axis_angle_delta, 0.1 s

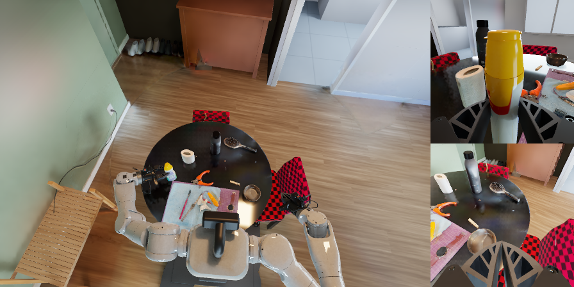R 295 -328 280, 72 36 -60, 44 -90 -1, 0. L 445 334 133, 45 -86 -26, -89 -46 0, 36. Camera -105 20 1429, 51 2 -86, 8 -100 2

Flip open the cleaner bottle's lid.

right position: 2.0 4.2 3.5; rotation: 0.03 -0.20 0.98 2.5
left position: 0.0 0.0 0.0; gripper: 1.5
